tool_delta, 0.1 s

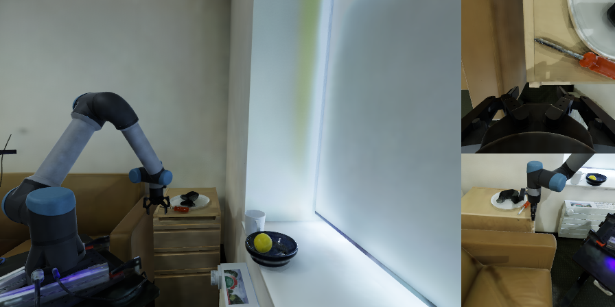R -414 511 1245, 0 100 0, 99 0 13, 85. Camera 527, 0 13 99, 100 -1 0

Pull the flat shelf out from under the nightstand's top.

R500500500500500500497
